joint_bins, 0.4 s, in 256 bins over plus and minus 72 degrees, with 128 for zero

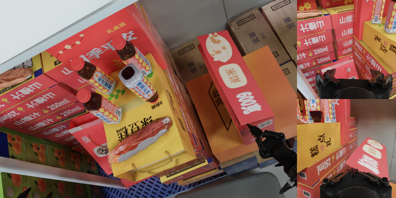R joints 62 -66 -127 127 27 2 -28, 349 -230 -104, 86 45 -24, 46 -89 0, 0. L joints 135 -48 -113 -122 -53 34 48, 298 455 39, 76 -30 -58, -38 -93 0, 89. Camera 76 -224 890, 42 26 -87, -20 -91 -36

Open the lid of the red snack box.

125 131 140 131 138 123 124 0 128 128 128 128 128 128 128 255
